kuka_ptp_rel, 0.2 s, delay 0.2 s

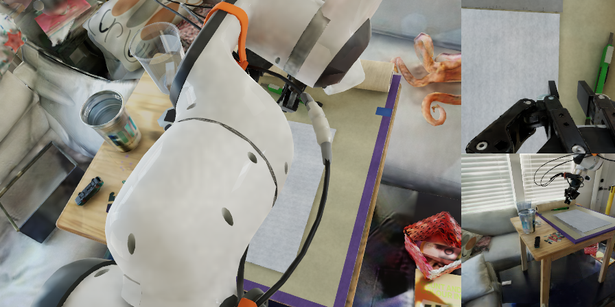R joints -6 19 -10 -90 29 108 77, 666 -73 87, 12 40 -91, 98 -21 4, 28. Camera 151 -179 724, 51 26 -82, 13 -97 -22

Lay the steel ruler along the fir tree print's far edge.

PTP_REL {A1 0.81, A2 -2.47, A3 0.65, A4 -3.15, A5 -1.88, A6 0.35, A7 -3.23}
GRIP(28.0)
